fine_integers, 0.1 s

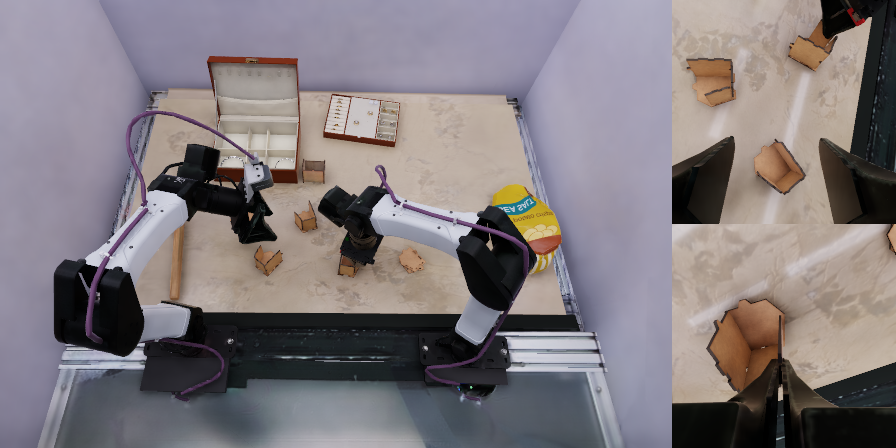R 188 -63 61, 21 -11 -97, -44 -90 0, 2. L 232 135 151, 13 -84 -52, -93 -28 23, 69. Camera -193 -7 960, 47 0 -88, 3 -100 2
18808,-6325,6082,29870,-6853,3504,239,23238,13496,15093,18837,-12225,8349,6870

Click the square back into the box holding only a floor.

18699,-6480,5674,29825,-6823,3485,0,23239,13496,15093,18828,-12240,8369,6904
